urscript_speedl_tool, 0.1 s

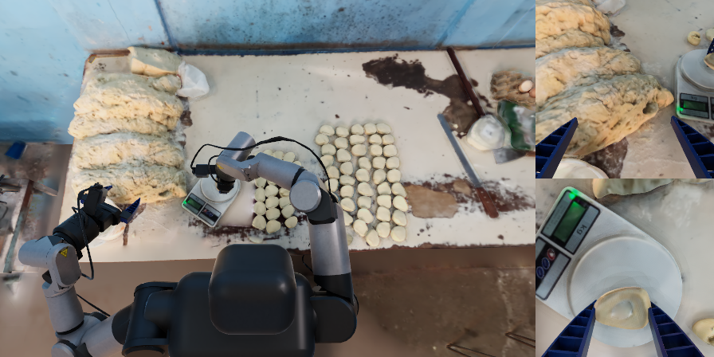R -155 1082 353, -29 96 0, 0 0 100, 53. L -456 958 269, 30 60 74, 92 1 -39, 102. Camera 1144, 1 95 33, 100 -2 0

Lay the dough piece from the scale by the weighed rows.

speedl(in_tool([0.017, 0.003, -0.071, 0.00, 0.00, 0.00]), a=5) # right
rq_move(129) # right
speedl(in_tool([0.000, 0.000, 0.000, 0.00, 0.00, 0.00]), a=5) # left
rq_move(0) # left
